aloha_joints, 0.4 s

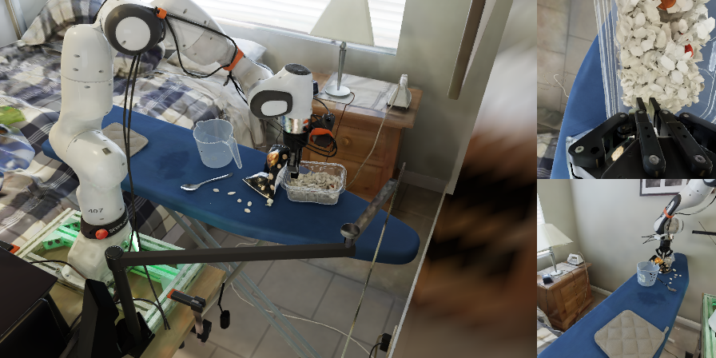R joints -20 13 -26 -126 10 140 -152, 393 -395 49, 2 -1 -100, -98 -19 -2, 12. Camera -690 -792 914, 72 32 -61, 41 -91 0
[-0.344, 0.230, -0.448, -2.206, 0.177, 2.439, -2.659, 0.13]

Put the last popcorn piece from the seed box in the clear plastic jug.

[-0.343, 0.167, -0.458, -2.165, 0.126, 2.334, -2.626, 0.00]
